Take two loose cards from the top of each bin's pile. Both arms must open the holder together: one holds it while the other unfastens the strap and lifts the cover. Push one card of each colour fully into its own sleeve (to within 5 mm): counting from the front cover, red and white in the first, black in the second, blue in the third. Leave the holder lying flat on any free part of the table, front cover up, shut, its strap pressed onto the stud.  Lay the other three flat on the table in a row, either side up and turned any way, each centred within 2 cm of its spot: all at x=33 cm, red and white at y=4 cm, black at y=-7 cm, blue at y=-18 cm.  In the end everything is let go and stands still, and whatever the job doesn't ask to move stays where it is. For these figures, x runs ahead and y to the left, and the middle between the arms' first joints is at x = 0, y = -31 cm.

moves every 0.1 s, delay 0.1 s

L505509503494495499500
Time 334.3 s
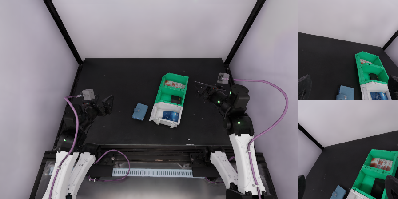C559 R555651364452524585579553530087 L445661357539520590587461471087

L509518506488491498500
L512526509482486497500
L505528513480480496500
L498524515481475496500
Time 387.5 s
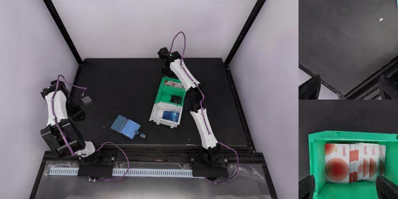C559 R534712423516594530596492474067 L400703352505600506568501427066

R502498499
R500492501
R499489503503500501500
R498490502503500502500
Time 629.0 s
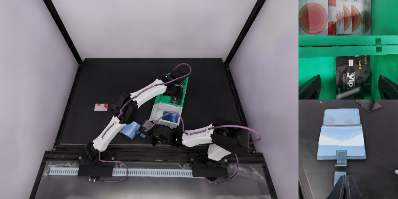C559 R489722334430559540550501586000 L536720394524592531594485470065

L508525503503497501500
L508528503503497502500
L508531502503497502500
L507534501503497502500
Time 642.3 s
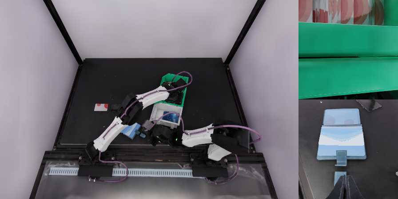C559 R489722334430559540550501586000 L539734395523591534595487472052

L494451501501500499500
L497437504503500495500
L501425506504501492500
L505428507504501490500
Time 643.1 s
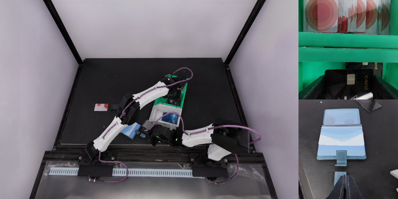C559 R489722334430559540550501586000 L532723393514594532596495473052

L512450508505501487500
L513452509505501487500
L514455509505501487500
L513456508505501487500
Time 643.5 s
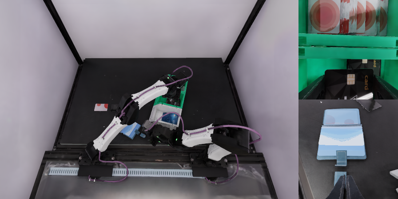C559 R489722334430559540550501586000 L533720393516593532596493473052

L511463508505501489500
L507476506504500493500
L506492506503500496500
L504507504
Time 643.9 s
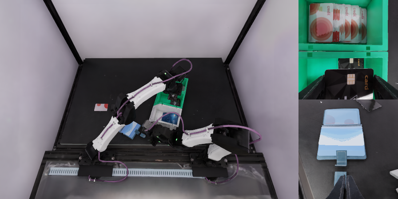C559 R489722334430559540550501586000 L535708395526590536595484472052

L502513502
L500514501
L499515500498500503500
L498515499498500503500
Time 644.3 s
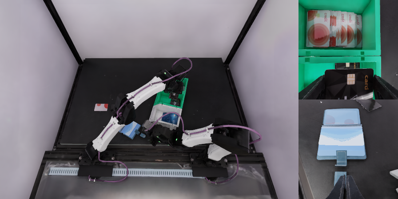C559 R489722334430559540550501586000 L536707396527589537594483471052

L498515498498500503500
L498515498498500503500
L498513499498500503500
L499508500
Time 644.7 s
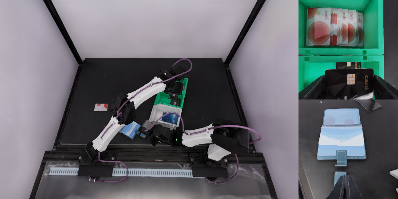C559 R489722334430559540550501586000 L536710395526590536595484472052

L500504500
L500497500
L500492500
L500491501
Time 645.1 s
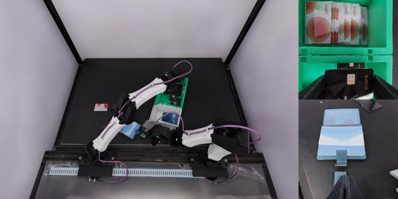C559 R489722334430559540550501586000 L536713395524591535595486472052

L500492500
L499494500
L499497500
L499497500
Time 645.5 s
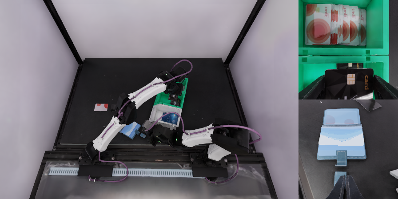C559 R489722334430559540550501586000 L536712395524590535595485472052

L499497500
L500498500
L500498500
L488497494501508500500
L475496487502516500500
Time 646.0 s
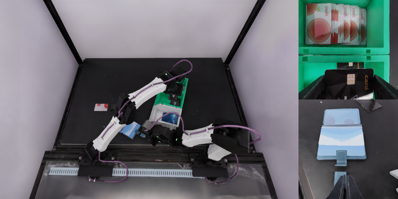C559 R489722334430559540550501586000 L535712395524591535595486471052

L465492482503523500500
L469475486506526494500
L477468490508529490500
L478475487507530491500
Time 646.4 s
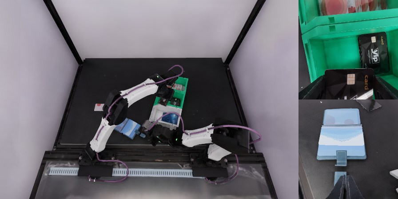C559 R489722334430559540550501586000 L520713389525592529588491453052

L477486482506532494500
L475492479504532496500
L474495478504533496500
L473495477504533496500
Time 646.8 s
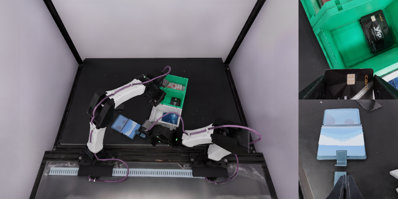C559 R489722334430559540550501586000 L509711383533592523572491431052

R508498500499499493500 L471498476504533496500
R516496500499497486500 L471500475503533496500
R524493500499496479500 L471504474503533496500
R527488500499494476500 L471508474502533496500
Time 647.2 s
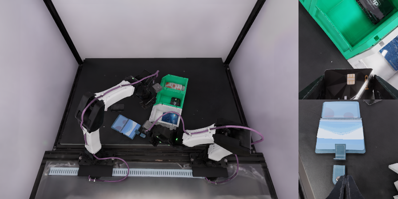C559 R492722333435565538549498587000 L497711378538591515551493414052

R533492500499494472500 L469510472502533496500
R540499498498494468500 L469510471502534496500
R544502496497493466500 L468510469501534497500
R545501495497493465500 L468510467500534497500
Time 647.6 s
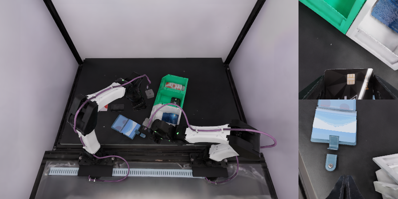C559 R498717334449579535543487590000 L485715373540591507525496403052

R546498497497494466500 L467512465500534498500
R546496497498494466500 L466513463499534498500
R545501503499495469500 L465513462498533498500
R543507507499496471500 L465512463498533497500
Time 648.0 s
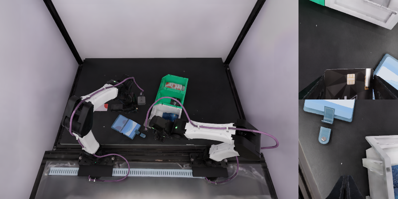C559 R506714334468590531533479592000 L473719368539592498497499400052

R538517516499497478500 L464512462498533497500
R531521523499498484500 L464513460497533497500
R520515518500498491500 L465512460497533497500
R513511509499498494500 L468512462497532497500
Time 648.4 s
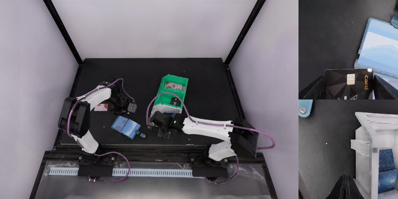C559 R515718340483594531530475592000 L461723362535593489470501405052

R507509500499497496500 L477509467496525498500
R505508498499497496500 L484513472496519498500
R506508497498498496500 L490517475496514499500
R506508497498499496500 L491520477495510499500
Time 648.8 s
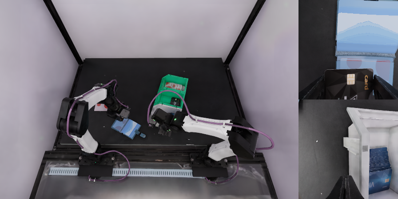C559 R515718341483593531528474592000 L454726357533593483451502413052

R506507497498499497500 L494520482495506499500
R505505497498500497500 L497519487495503499500
R504503498 L499519488495501499500
R502501499 L500519487494500499500
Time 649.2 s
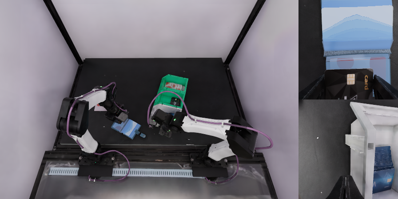C559 R516720340485594530527475593000 L453729356532593483446503416052

R502500499 L500516486494500499500
R502499499 L500516487493500499500
L500516487493500499500
L500516486493500499500
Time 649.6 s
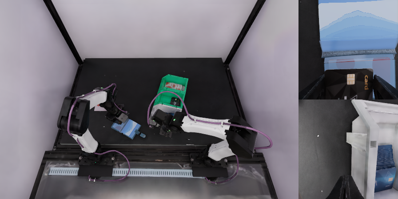C559 R517720340486595529526475593000 L453732356532593483446504416052

R499498501 L500514485493499499500
R498498501 L500510485493499499500
R498498501 L500509485493499499500
R498498501 L500508485492499499500
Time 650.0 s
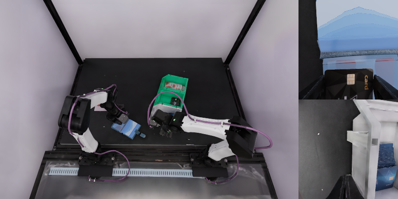C559 R517720340487595529526475593000 L453733356532593484446504416052

R498498502 L500508484492499499500
R498498501 L500508484492499499500
R498498501 L500506485493499499500
R498498501 L501503490495499499500
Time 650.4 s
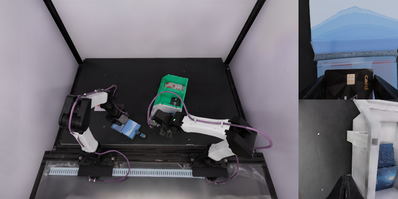C559 R517720340487595529526475593000 L452735354532593480446500416052

R498498502 L502499494497499498500
R498498501 L503499496498499498500
R498498501 L502499496
R498499501 L501499497
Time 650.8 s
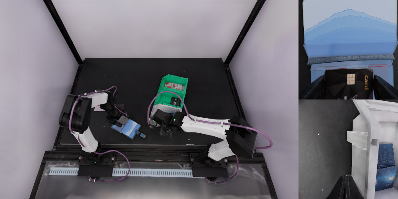C559 R517720340486595529526475593000 L453736353533592479446500416052

L500499498
hold
hold
hold
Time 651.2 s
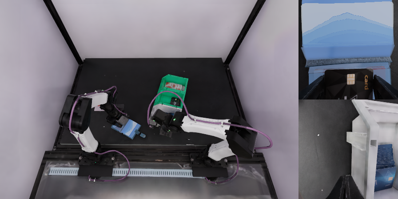C559 R517720340486595529526475593000 L453735352533592478446499416052

hold
R500499504 L500500501500500501514
R502499508 L500500501500500501509
R503499511 L500500501500500501511
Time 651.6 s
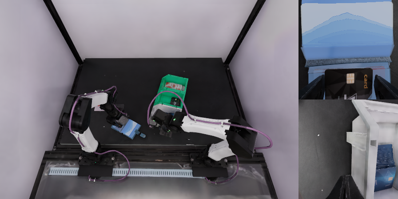C559 R517720340486595529527476593000 L453735352533592478446499416064

R503500513
R502500511
R500500510
R500500509 L500497501
